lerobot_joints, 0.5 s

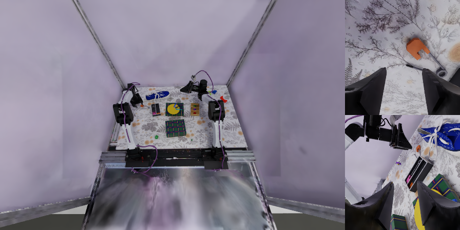R joints 8 140 105 35 -66 57, 545 -58 185, 28 96 1, 53 -15 -83, 34. L joints 8 130 109 -52 1 -23, 477 357 50, 30 4 -95, 49 -86 12, 49. Camera -169 10 958, 50 2 -86, 0 -100 -2
{"right_j1.pos": 8.1, "right_j2.pos": 139.8, "right_j3.pos": 105.3, "right_j4.pos": 34.9, "right_j5.pos": -65.7, "right_j6.pos": 56.8, "right_grip.pos": 40, "left_j1.pos": 7.7, "left_j2.pos": 129.7, "left_j3.pos": 108.9, "left_j4.pos": -52.1, "left_j5.pos": 0.5, "left_j6.pos": -22.9, "left_grip.pos": 58}

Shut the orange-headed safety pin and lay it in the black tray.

{"right_j1.pos": 8.1, "right_j2.pos": 139.8, "right_j3.pos": 105.3, "right_j4.pos": 34.9, "right_j5.pos": -65.7, "right_j6.pos": 56.8, "right_grip.pos": 40, "left_j1.pos": 5.1, "left_j2.pos": 139.6, "left_j3.pos": 127.2, "left_j4.pos": -66.6, "left_j5.pos": -10.3, "left_j6.pos": -51.5, "left_grip.pos": 59}
